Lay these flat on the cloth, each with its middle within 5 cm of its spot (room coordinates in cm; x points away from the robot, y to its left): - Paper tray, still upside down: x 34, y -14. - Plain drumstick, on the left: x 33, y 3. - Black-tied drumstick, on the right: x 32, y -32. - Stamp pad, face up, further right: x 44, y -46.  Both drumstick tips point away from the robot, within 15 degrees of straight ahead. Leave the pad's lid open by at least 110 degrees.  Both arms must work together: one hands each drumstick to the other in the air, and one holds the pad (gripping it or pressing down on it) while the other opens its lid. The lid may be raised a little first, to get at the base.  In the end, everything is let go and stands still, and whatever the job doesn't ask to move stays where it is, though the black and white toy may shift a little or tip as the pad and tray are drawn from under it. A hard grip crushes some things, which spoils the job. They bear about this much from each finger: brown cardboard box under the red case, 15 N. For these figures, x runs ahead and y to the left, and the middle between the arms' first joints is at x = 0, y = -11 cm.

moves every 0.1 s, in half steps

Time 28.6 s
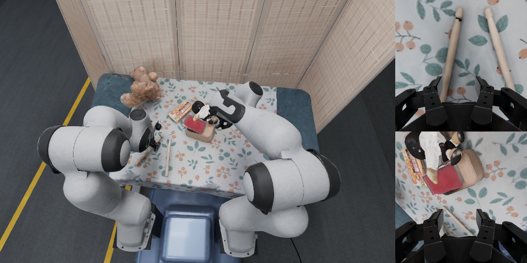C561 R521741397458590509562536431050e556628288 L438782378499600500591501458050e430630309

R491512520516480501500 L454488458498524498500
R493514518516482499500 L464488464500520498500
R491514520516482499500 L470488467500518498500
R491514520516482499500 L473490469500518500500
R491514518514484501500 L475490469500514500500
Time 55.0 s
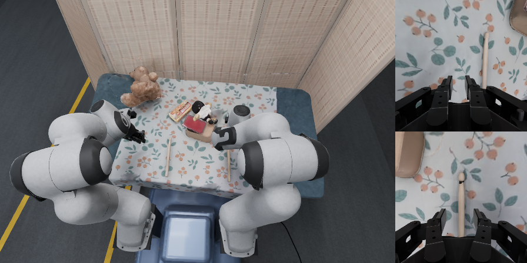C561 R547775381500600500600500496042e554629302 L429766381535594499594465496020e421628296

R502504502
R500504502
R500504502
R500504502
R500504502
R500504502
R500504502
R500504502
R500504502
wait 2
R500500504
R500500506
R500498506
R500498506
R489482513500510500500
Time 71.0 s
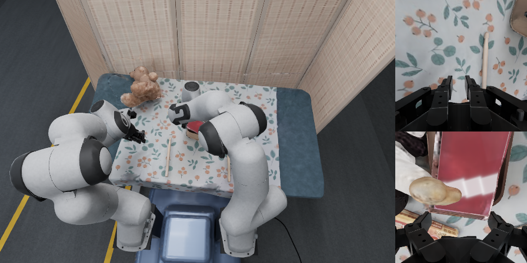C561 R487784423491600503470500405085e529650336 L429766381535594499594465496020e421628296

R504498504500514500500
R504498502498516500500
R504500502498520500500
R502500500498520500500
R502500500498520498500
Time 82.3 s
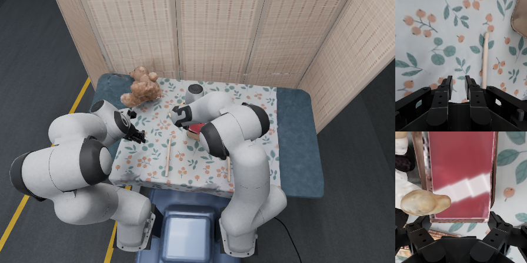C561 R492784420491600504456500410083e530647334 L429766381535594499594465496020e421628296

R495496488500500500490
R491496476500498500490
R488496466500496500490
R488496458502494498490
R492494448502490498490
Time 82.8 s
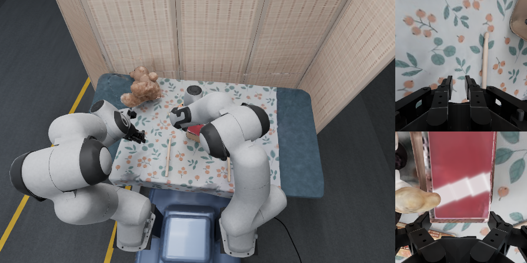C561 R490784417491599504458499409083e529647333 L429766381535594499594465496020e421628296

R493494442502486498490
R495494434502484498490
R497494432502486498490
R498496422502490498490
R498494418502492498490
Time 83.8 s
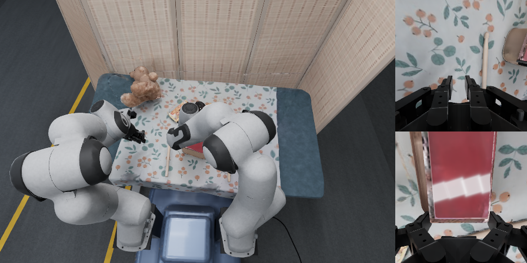C561 R485784390490599503468499405083e531639321 L429766381535594499594465496020e421628296

R498494416
R498492418502506498490
R499492438502506498490
R500492458
R503476480
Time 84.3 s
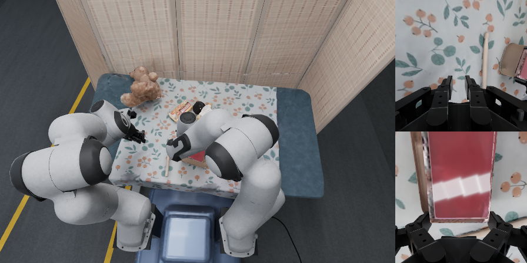C561 R484784379491600502467499406083e532636315 L429766381535594499594465496020e421628296

R506460496
R506440500500502494490
R508424498497502486490
R510416498495500482490
R510414500495502480490
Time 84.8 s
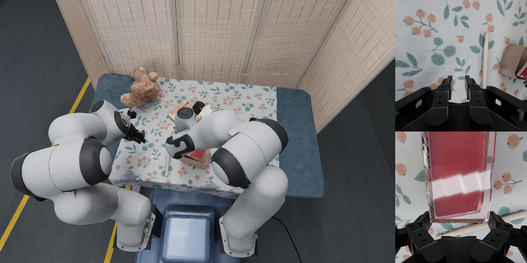C561 R484774378494600501468499405083e536633310 L429766381535594499594465496020e421628296

R508438502497502484490
R508462502499502488490
R510484502500502492490
R512496501500504492490
R512498503500504492490
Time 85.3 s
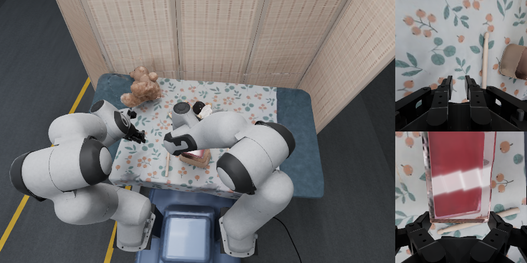C561 R484768378497600499468499405083e539631306 L429766381535594499594465496020e421628296

R510498504502504494490
R506496504
R502496502
R500496502
hold
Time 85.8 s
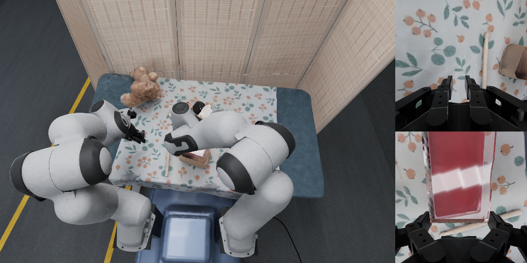C561 R485768378500600500466500406083e539631306 L429766381535594499594465496020e421628296

hold
hold
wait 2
R530500507498510502490 L500500500500500502494
R559500517496520504490 L500500500500500502494
R563500517496522504490
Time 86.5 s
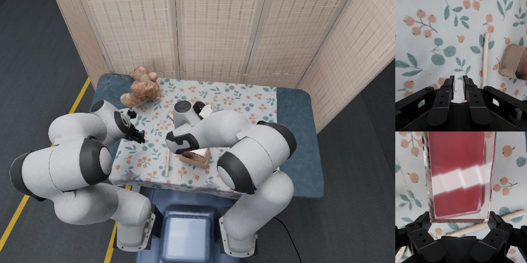C561 R488768381500600500462500407083e540631306 L429766381534594499594466497014e421628296

R575500519494528506490
R579500514494532508490
R583500514494534510490
R589500516495536512490
R591500516495536512490
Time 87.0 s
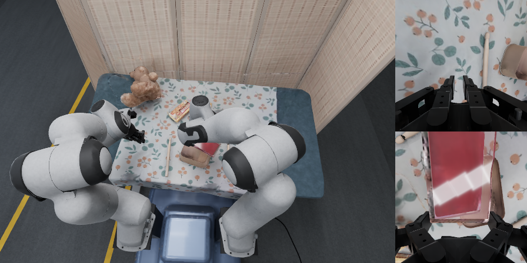C561 R504768386497600497444496418083e544631306 L429766381534594499594466497014e421628296

R589500518495534512490
R587500518495534512490 L524500501504508496500
R587500518495532512490 L546500502510516494500
R587500518497532512490 L564502503516522491500
R587502520497532512490 L580500504520526489500
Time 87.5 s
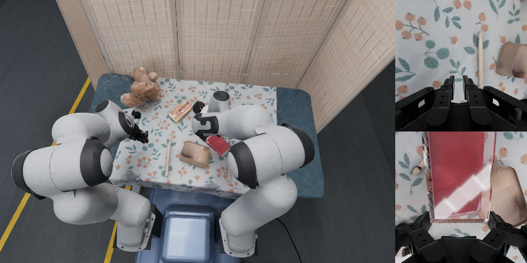C561 R521768391492600496426491434083e548630306 L435767382535594500593465489014e422628296

R587502520497532512490 L586500504521528487500
R585504520497530514490 L586498504521530485500
R585506524497530514490 L586498506523530485500
R585510528497532512490 L584498508523532487500
R583512530497532512490 L582500508523530487500
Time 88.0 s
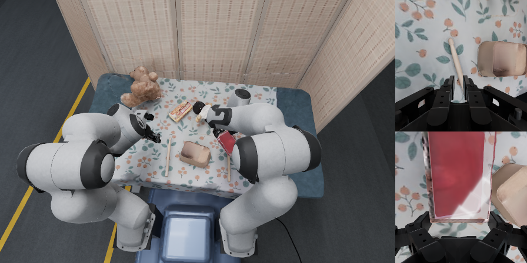C561 R539768395486599496413486453083e551631308 L452767382542591504587462468014e423628297

R584520534496530510490 L580502508521530487494
R586528538496528510490 L578504508522530489494
R588534540496528508490 L579504510522530489495
R566532535496518506490 L559502513518522491500
R566536535496518506490 L559500517518522491500
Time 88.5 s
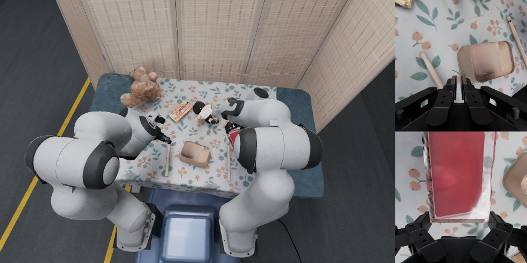C561 R554769399481598497406481471083e553632312 L466767382548587507578461451008e426628300

R568540537496520508490 L563500521520524491500
R580544538496524508490 L575500523522528489500
R568540533498518508490 L561500519518522491500
R574542535498518508490 L565502519518522491500
R574546537498520508490 L567502521520524491500
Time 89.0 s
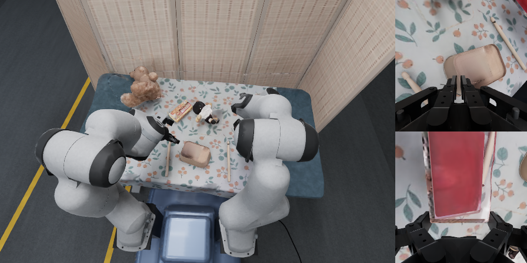C561 R566774404477597498404477486083e554635320 L477767382553584508568463437008e430629303

R582548540498524508490 L577500523522526489500
R568544533498518506490 L563500521518522491500
R566552533498518506490 L573502521518524489500
R564560533498518506490 L585502522521528487500
R557560531498518506490 L587500522521528485500
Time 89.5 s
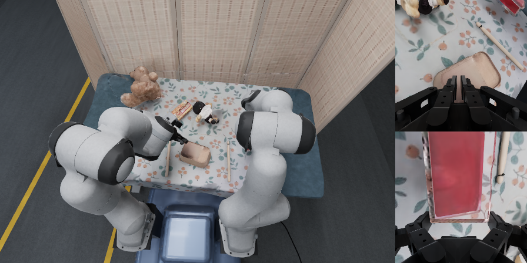C561 R578779408475597500403475500083e556640329 L489768383557582509557468424008e436630307

R545570524500510506490 L597500522521532485492
R529578519500504504490 L603500521523534483492
R515576515 L597498522521530483495
R505568516 L599500524521532483500
R503558516 L603500523523532483500
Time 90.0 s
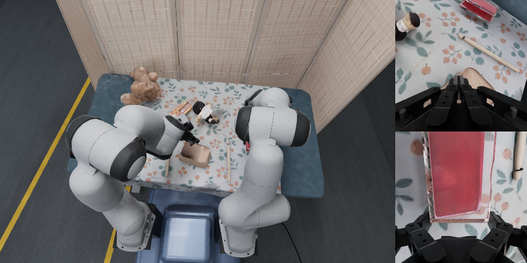C561 R582788409473596498404474505083e557645336 L505768384563577506539475411001e443632311

R505546516506498502490 L597498524521530483500
R509540514506500502490 L601498523523530481499
R509536514508500502490 L605498525525532481499
R511534512508500502490 L597498526523530481499
R509532512506498500490 L601500525523532481499
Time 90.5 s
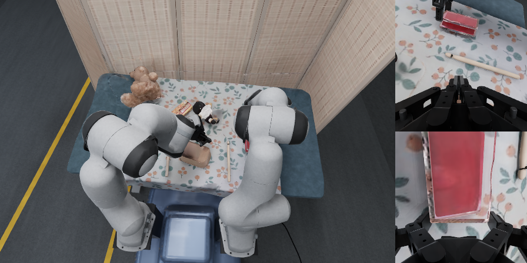C561 R582791409473596498404473505083e557647339 L520768384569573503520484403001e450635316

R509532512506498500490 L605502525525534481499
R507530512506498500490 L597502526523530481499
R507530512506498500490 L599512524521528483499
R508528510506500500490 L601520523521526483499
R508526510506500500490 L591520524519522483499
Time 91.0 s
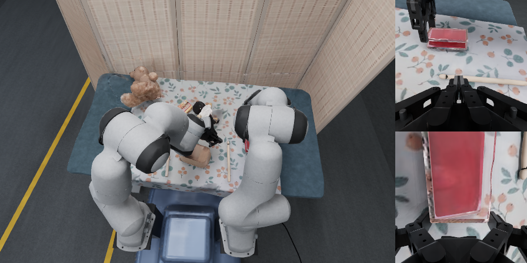C561 R582792409473596498404473504083e557648340 L536771385573569498502495400001e458639321

R508526510506500500490 L591530522513514485499
R508524510506500500490 L593538524509508488499
R508522508 L587538522507506488499
R506516506 L585546522508504490499
R502508504 L579548524506502492499
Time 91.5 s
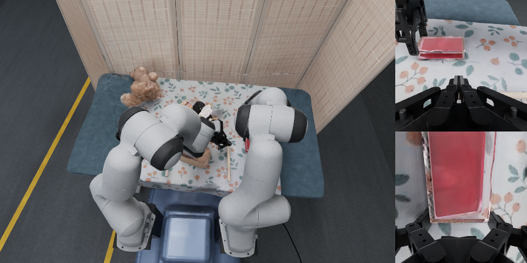C561 R583795410473596500404473504083e558649341 L549779384574567495497497400001e467646326

L571546525506500492499
L561538527508500492499
L553532528508500494499
L545524528510498494499
L539516526510498494499
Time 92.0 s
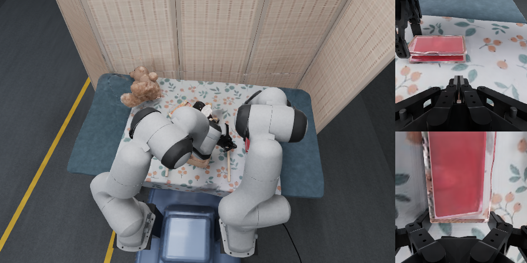C561 R583795410473596500404473504083e558649342 L556787384575566494496496400001e474653330

L535512524508498494499
L533508525508500494499
L531508525508500494499
L531508525508498494499
L531508523508498494499
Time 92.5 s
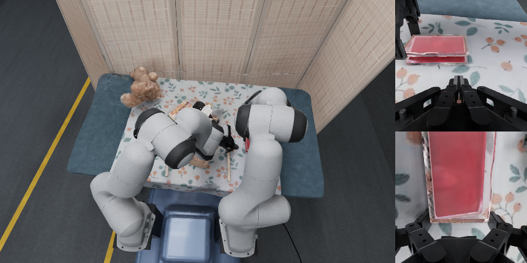C561 R583795410473596500404473504083e558649342 L559789384575566494496496400001e476656331

L527504523508498494499
L523500523508500494499
L519494523510500494499
L517492523510500494499
L515492523508498494499
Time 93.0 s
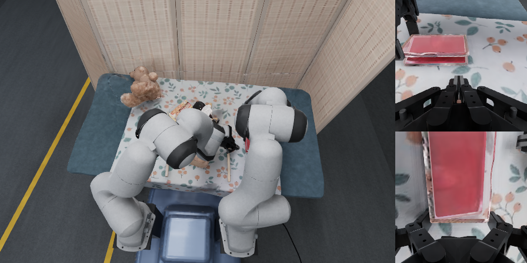C561 R583795410473596500404473504083e558649342 L561791385575566495496497400001e477657332

L515492521508498494499
L511494520506498496499
L507496514
L502500508
L500500504
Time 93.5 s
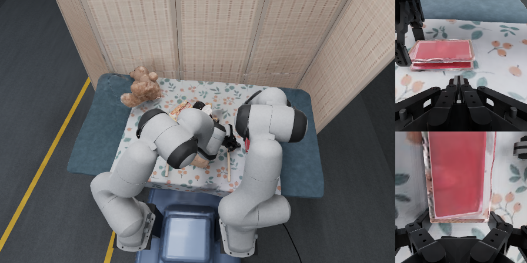C561 R583795410473596500404473504083e558649342 L563790387577564497497500400001e477658332

hold
hold
R498496502
R498496502
R498496502502500500514
R498496502
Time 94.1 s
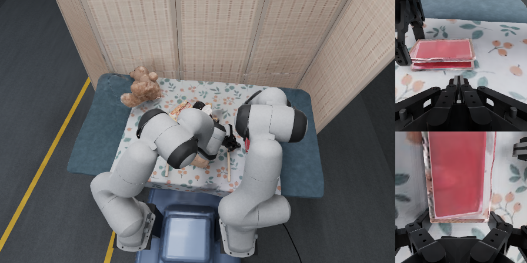C561 R583795410473596500404473504084e558649342 L563790387577564497497500400001e477658332

R498496502
R498496500
R498496498
R498496496
R500496496
R500496496
R498496496
R498496496
R500496496
R500496496
R498496496500500502460
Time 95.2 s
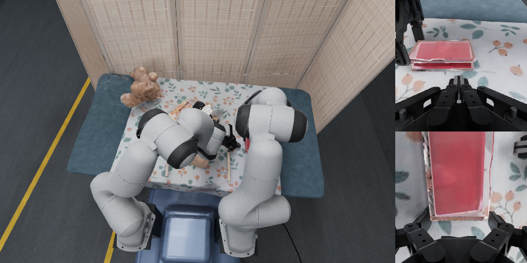C561 R583795411473596501404473504084e558649342 L563790387577564497497500400001e477658332

R498496496500500502460
R498496496500500502460
R498498496498500502460
R498498496498500500460
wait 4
R500492500501498512490
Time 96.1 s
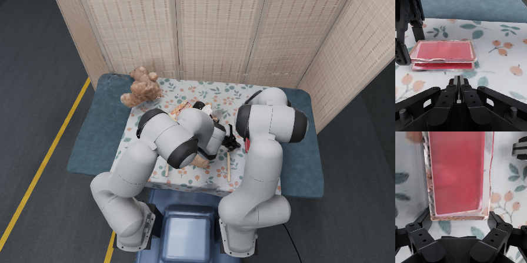C561 R583794410472596501404472504083e559649341 L563790387577564497497500400001e477658332

R502488500501500524490
R506484502502500534490
R512482509504500540490
R513488513503500528490
R511498518505500516490
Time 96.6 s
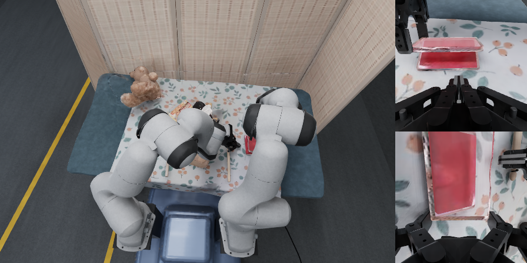C561 R584790408455589501411455504083e564649340 L563790387577564497497500400001e477658332

R503508520502500508490
R493512518
R493514518
R499516516
R505516514
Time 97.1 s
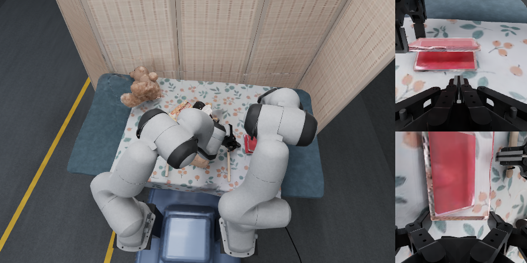C561 R583790410453588502412453503083e565649341 L563790387577564497497500400001e477658332

R506514508
R506510504
R504504502
hold
hold
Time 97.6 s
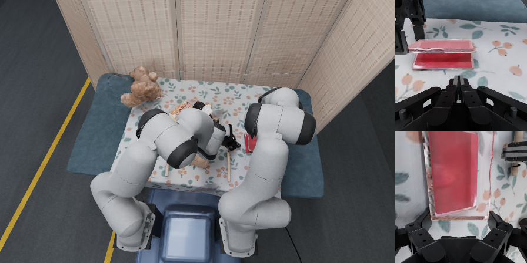C561 R584792411453588501412453504083e566651342 L562790387577564497497500400001e477658332

R498496500
R498496498
R498496498
R498496498
R498496498
R498496498
R498496498
R498496498
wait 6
R500500496
R500500496
R500502496
hold
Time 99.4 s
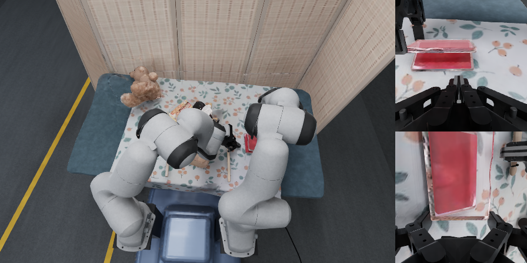C561 R584792411453588502412453503083e566651342 L563790387577564497497499400001e477658332

hold
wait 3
L518502497
L536504496500498500499
L548506496
L556508499
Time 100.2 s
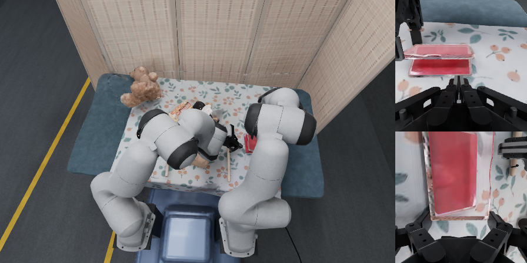C561 R584792411453588502412453504083e566651342 L566788386577563496496499400001e478658331

L554514506
L552522510504494504499
L545526514504494506499
L543526514504494506499
L535526514502494504499
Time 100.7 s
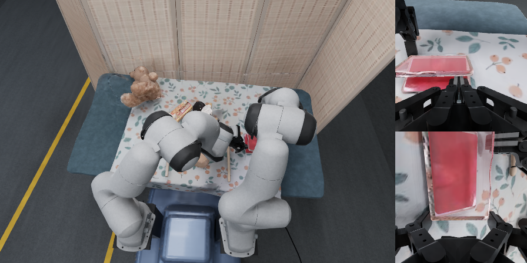C561 R584792411453588502412453504083e566651342 L573788385578563496496499400001e480660331

L529526515502494504499
L525526515502496504499
L521524515504496504499
L519526513504496504499
L515528513504496504499
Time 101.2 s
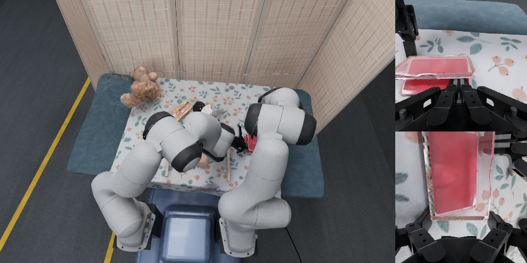C561 R584792411453588502412453504083e566651342 L575789385578563496496498400001e482662331

L510532510504496504499
L506536508504496504499
L502536506504496504499
L502534506504496504499
L504530508504496502499
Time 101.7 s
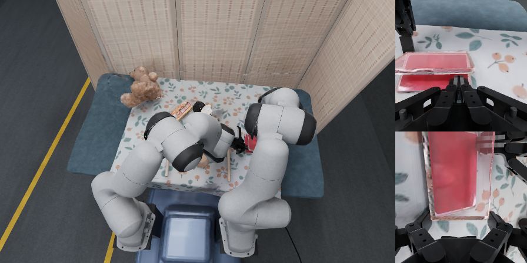C561 R584792411453588502412453504083e566651342 L574791384577564495496498400001e482663331

L504524510504496502499
L506522510506496502499
L506522510506496502499
L506522510506496502499
L506522510506496502499
L506522510506496502499
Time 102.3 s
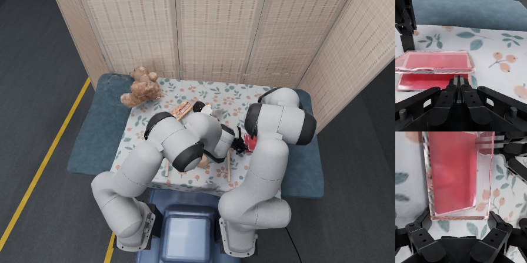C561 R584792411453588502412453504083e566651342 L574792385577563497497498400001e482663332

L504520508
L504520506
L502520506
L502520506
L502520506
L502520506
L502520506
L502520506
L502520506
L502520506
L502520506
L502520506
L502520506
L502520506
L502520506
L502520506
L502520506
R498498498500500506490 L502520506
R498494498501500514490 L502520506
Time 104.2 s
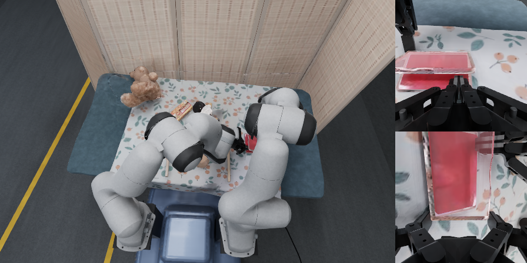C561 R584792411453588502412453503083e566651342 L575792385577563498498499400001e483663331

R498492498501500518490 L502520506
R498492498501500522490 L502520506
R498498498501500518490 L502520506
R498502500501500516490 L502520506
R496504502503498512514 L500520508
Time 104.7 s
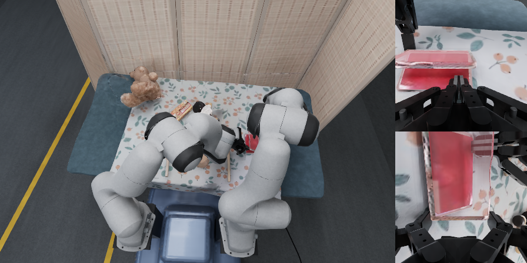C561 R585790410447585501416447504083e568652342 L575792384577563498498499400001e483663331

R494504502502498510500 L500520508
R494504502502500508500 L500520510
R496504504502500506500 L500520510
R504506510 L498520508
R506504510 L498520506
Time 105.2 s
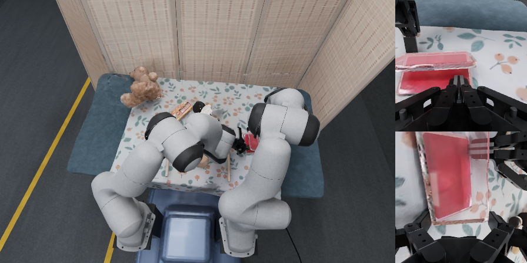C561 R583790409443582501418443504085e569652343 L575792385578563498498500400001e483663332

R506504510 L498520506
R506502510 L496520506
R504500508 L496520504
R504500508 L496520504
R508490492501498484500 L494520502
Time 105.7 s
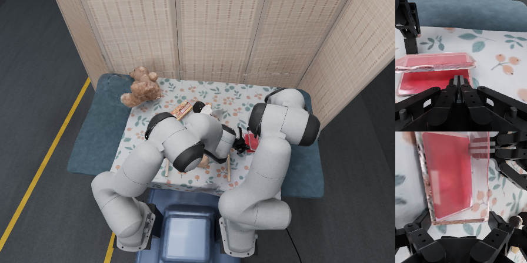C561 R584791410443582501418443503085e569652343 L576792385578563499498500400001e483664332

R511482477501498468500 L494520502
R511480475500498452500 L494520502
R505476474497498444500 L492520500
R501478474497500440500 L490520500
R499486474497502440500 L490520498
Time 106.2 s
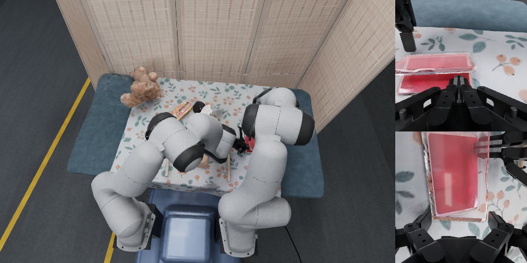C561 R584791410466594501406466501085e562648340 L576792386578563499498500400001e483664332

R503496474497502440500 L490520500
R507504474497502440500 L490520500
R513506477499504440500 L490520500
R515506481501504440500 L490520500
R519498485502504456500 L490520500
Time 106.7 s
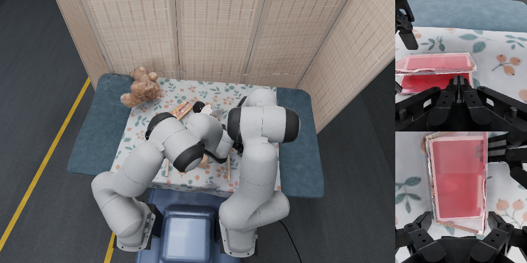C561 R584793408499600499400499501085e550647338 L576792386578563499498500400001e483664332

R522492489503502472500 L490520500
R528478493503502484500 L490520500
R536468494503502488500 L490520500
R534458494504502490500 L490520500
R526450495504502492500 L490520500
